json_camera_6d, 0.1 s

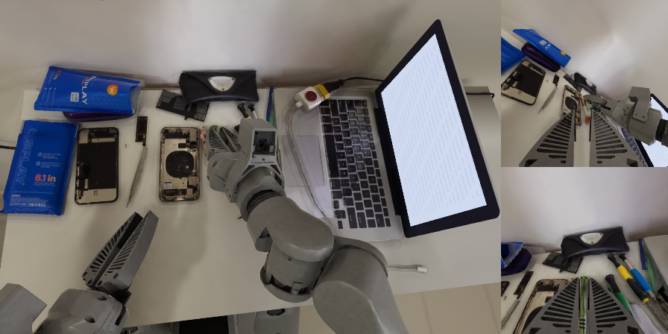R -64 -65 644, -35 -49 80, 92 -2 39, 15. L -163 84 496, 32 -71 63, 80 -15 -58, 26. Camera 609, 13 -33 -93
{"right": {"position": [-0.064, -0.065, 0.644], "rotation": [0.174, -0.871, -0.459, 0.921, -0.021, 0.390], "gripper": 0.015}, "left": {"position": [-0.163, 0.084, 0.496], "rotation": [-0.503, -0.691, -0.519, 0.803, -0.152, -0.577], "gripper": 0.026}}

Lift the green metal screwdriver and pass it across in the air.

{"right": {"position": [-0.066, -0.065, 0.645], "rotation": [0.171, -0.870, -0.462, 0.921, -0.025, 0.389], "gripper": 0.014}, "left": {"position": [-0.163, 0.084, 0.496], "rotation": [-0.502, -0.692, -0.520, 0.804, -0.151, -0.575], "gripper": 0.027}}
